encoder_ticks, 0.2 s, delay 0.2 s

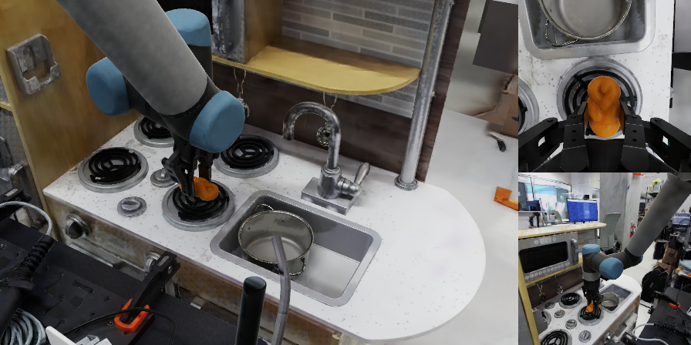R joints -190 -45 105 -150 -90 -277, 607 27 66, -1 0 -100, -100 6 1, 35. Camera 21 -460 701, 66 40 -63, 52 -85 0
-116,1537,3245,341,1024,-1101,35

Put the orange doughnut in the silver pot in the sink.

-117,1534,3246,342,1024,-1103,0
